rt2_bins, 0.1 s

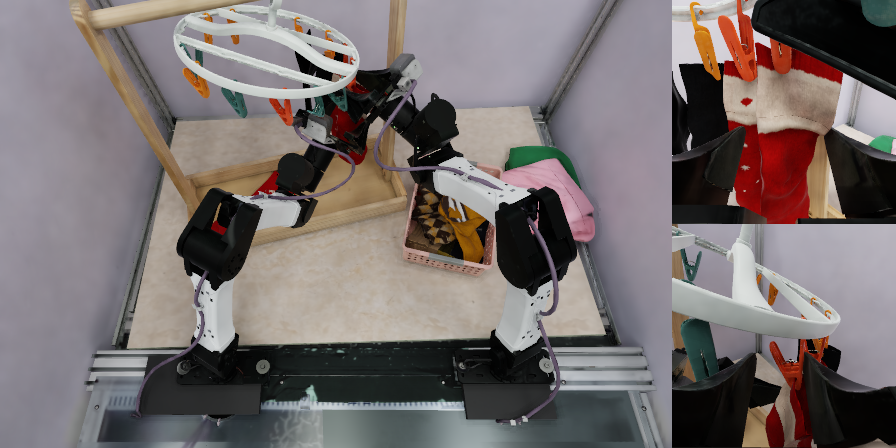R 473 19 386, 53 74 40, 79 -61 9, 50. L 488 16 288, 75 -50 44, -55 -83 0, 86. Camera -158 16 955, 48 4 -88, 0 -100 -4

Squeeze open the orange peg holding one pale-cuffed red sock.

0 128 128 128 128 128 128 107 128 128 128 128 128 128 0
